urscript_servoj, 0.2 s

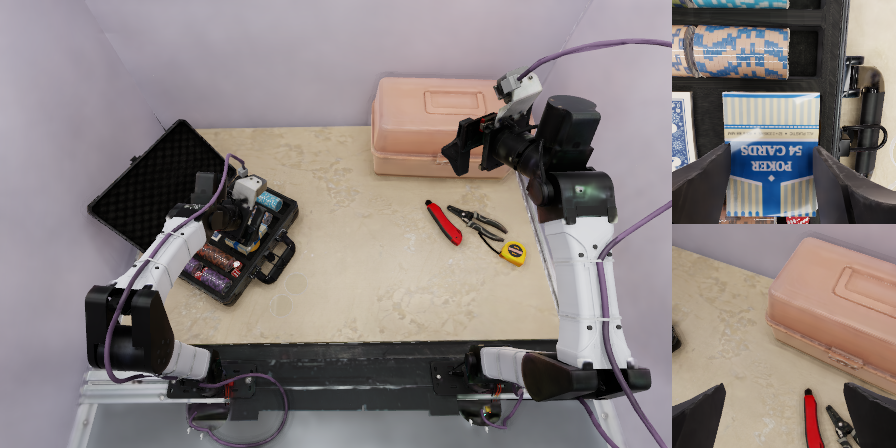R joints 0 77 98 -44 -23 -9, 374 -240 394, 85 39 -37, 42 -91 -1, 90. L joints -6 87 61 -32 12 21, 348 242 97, 47 -27 -84, -51 -86 -1, 59. Camera -83 7 925, 47 0 -88, -1 -100 -1
servoj([0.0026, 1.3506, 1.7189, -0.7595, -0.3933, -0.1597]) # right
rq_move(0) # right
servoj([-0.1076, 1.5227, 1.0604, -0.5592, 0.2083, 0.3674]) # left
rq_move(87) # left

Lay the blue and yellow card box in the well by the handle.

servoj([-0.1155, 1.5421, 1.0247, -0.5479, 0.2006, 0.3620]) # left
rq_move(203) # left
